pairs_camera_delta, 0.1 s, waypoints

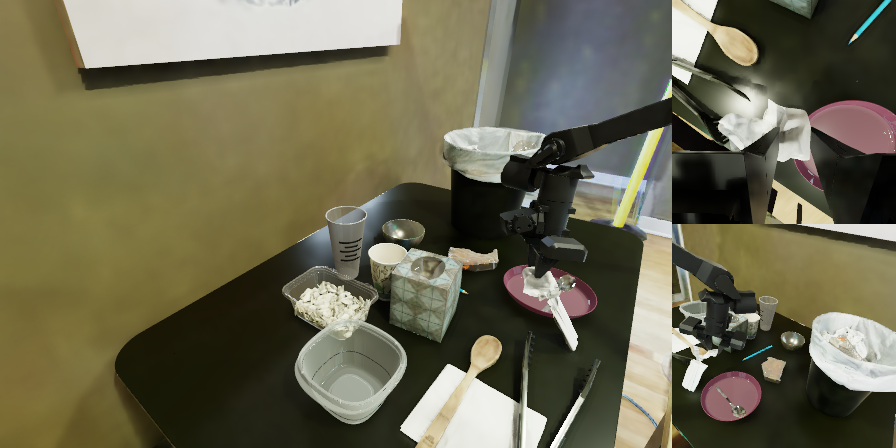R 396 90 704, -6 94 32, 14 -31 94, 22. Camera 545, -3 -89 -46

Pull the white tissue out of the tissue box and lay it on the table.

position x=-28 y=+32 z=+38 rotation rx=+2.1 ry=-2.5 rz=+3.3 grip=-22
